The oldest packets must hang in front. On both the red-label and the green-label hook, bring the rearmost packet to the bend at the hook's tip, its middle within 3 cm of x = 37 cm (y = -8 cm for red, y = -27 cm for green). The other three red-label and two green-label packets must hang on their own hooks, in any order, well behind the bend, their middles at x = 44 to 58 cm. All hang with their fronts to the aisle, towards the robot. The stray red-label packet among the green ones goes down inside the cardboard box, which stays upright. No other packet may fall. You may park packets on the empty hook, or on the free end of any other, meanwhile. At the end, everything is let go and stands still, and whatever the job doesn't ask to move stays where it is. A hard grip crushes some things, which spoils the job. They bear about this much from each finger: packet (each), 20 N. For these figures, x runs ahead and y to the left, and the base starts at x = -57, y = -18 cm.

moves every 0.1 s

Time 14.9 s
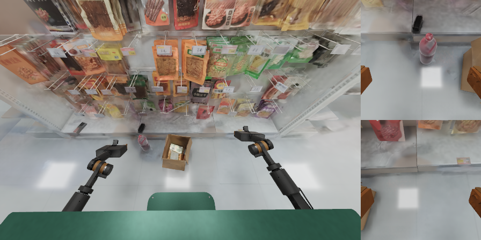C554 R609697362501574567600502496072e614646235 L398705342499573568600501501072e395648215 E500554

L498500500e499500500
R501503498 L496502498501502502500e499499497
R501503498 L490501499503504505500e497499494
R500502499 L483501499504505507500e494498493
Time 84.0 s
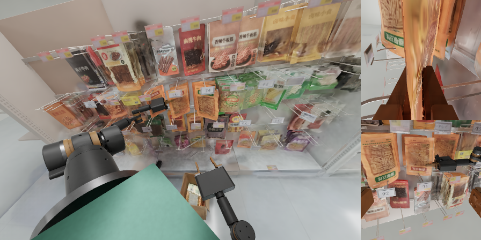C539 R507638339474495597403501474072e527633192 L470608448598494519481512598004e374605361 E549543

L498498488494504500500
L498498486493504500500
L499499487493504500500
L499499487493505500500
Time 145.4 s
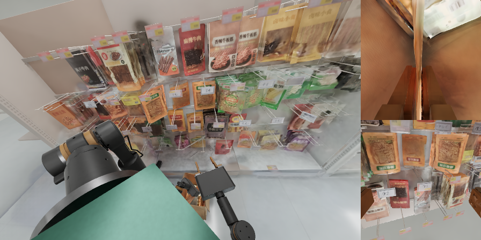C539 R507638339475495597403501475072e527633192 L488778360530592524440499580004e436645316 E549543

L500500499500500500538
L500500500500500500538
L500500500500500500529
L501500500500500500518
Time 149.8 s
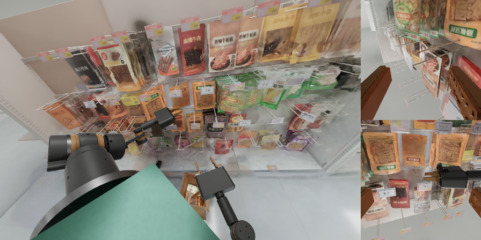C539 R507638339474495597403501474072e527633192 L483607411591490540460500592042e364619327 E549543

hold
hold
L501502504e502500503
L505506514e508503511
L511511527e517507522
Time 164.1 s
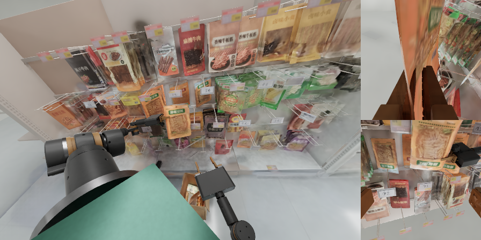C539 R507638339475495597403501475072e527633192 L457624418599488493511539591004e368607353 E549543

L409497489501498501500e471487476
L416492485e474486478
L427490483501500502500e479486482
L441489484e484487487
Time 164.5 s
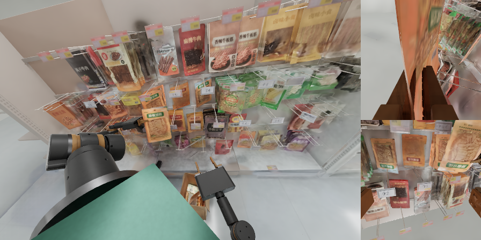C539 R507638339474495597403501474072e527633192 L423620412599490493510537592004e358602344 E549543

L456488487e488490490
L475494491500500501500e493494494
L491498497e498498498
hold
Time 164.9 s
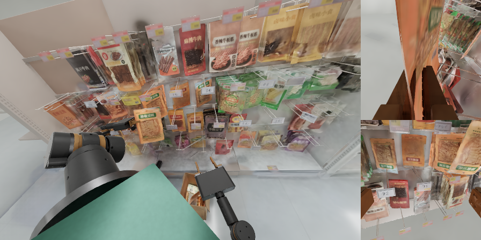C539 R509642338474495596403501474072e530636191 L416621407599490493510537592004e357603340 E549543

hold
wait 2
L500498505
L501496511
L502494513
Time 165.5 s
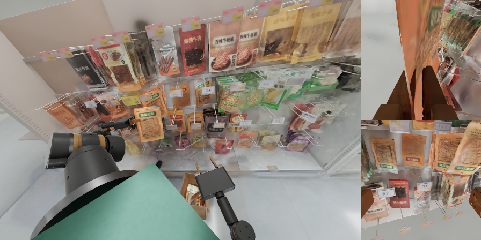C539 R509642338474495596403501474072e530636191 L416620410599490493510537592004e359602343 E549543

L501494513
L501495513
L501497508
L501497508
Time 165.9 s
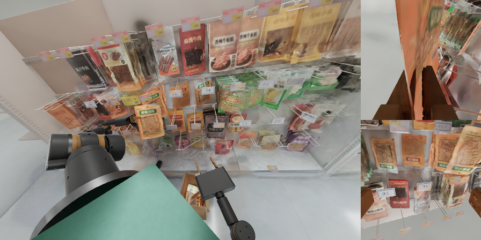C539 R509642338474495596403501474072e530636191 L416618415599491493510537592004e361601348 E549543

L501496512
L502494514
L501494513
L501495513
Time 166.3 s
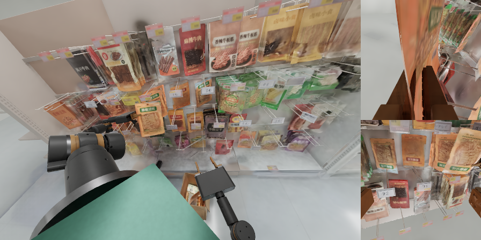C539 R509642338474495596403501474072e530636191 L416616420599490493510537592004e364599353 E549543

L501498508
L501492503
L500488501
L500489501
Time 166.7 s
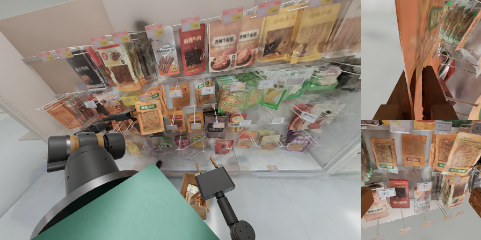C539 R507638339475495597403501475072e527633192 L415609423599490493511537592004e362594357 E549543

L500492501
L500493501
L500494501
L500491504
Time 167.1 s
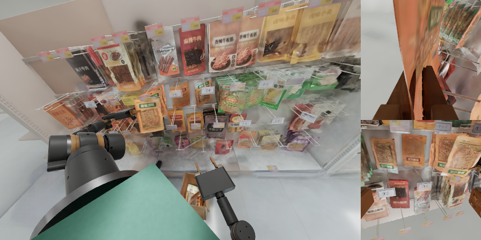C539 R507638339475495597403501475072e527633192 L415606424599490493510537592004e361593357 E549543

L501489507
L501490508
L501493509
L501498508
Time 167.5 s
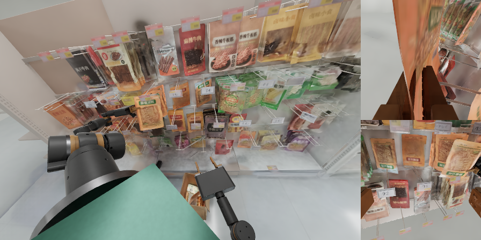C539 R507638339475495597403501475072e527633192 L415602427599490493510537592004e363591360 E549543

L501500506
L500500504
L500501502
L500504501
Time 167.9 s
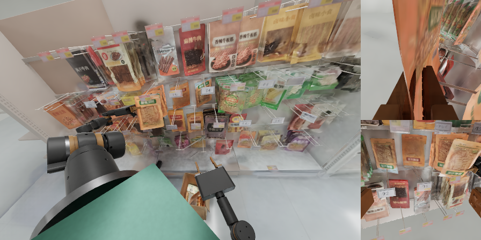C539 R507638339475495597403501475072e527633192 L415603428599490493510537592004e365590362 E549543

L500504501
L500503500
hold
L500502500
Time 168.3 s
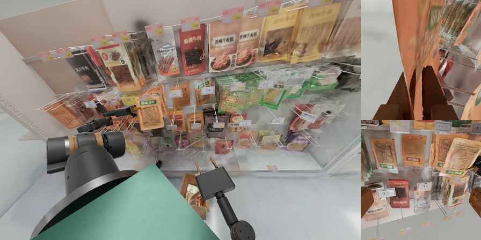C539 R507638339475495597403501475072e527633192 L415604428599491493510537592004e365591362 E549543

L500502500
L500502500
L500502500
L500502500
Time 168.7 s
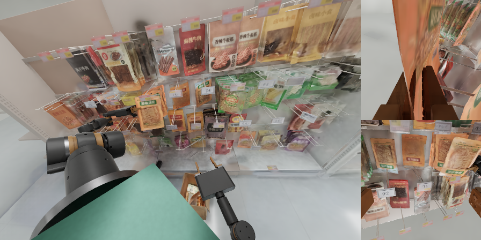C539 R507638339475495597403501475072e527633192 L415604429599490493510536593004e366591363 E549543

L500502500
L500502501
L500501502
L501500503
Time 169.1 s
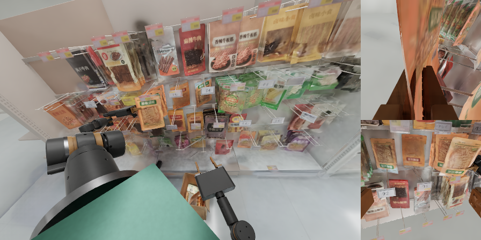C539 R507638339475495597403501475072e527633192 L415605429599490493510536593004e367591364 E549543

L501500503
L501500503
L501500502
hold
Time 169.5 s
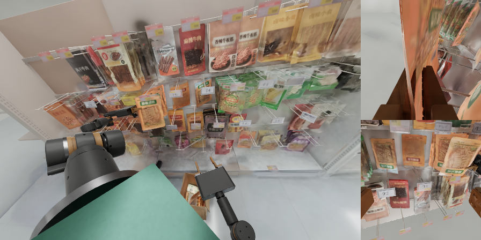C539 R507638339475495597403501475072e527633192 L415605430599490493510537592004e368591365 E549543

hold
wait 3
L501502504
L501503507
L502501505503495502500
